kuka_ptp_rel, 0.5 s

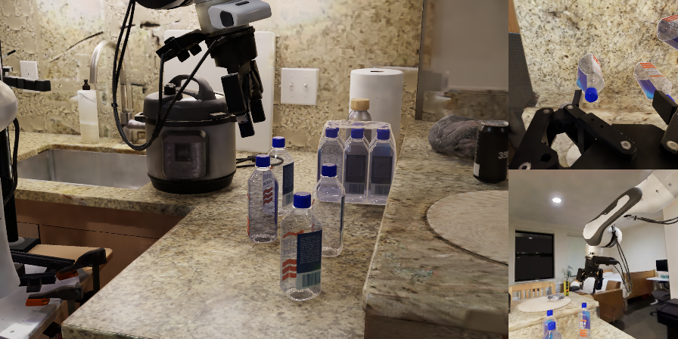R joints -2 -17 3 -134 5 131 4, 516 22 159, 23 3 -97, 6 100 4, 88. Camera 662 -967 377, -14 95 -28, 99 15 0

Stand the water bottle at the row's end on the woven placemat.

PTP_REL {A1 -0.26, A2 6.36, A3 -0.74, A4 -2.55, A5 0.12, A6 15.13, A7 -3.03}
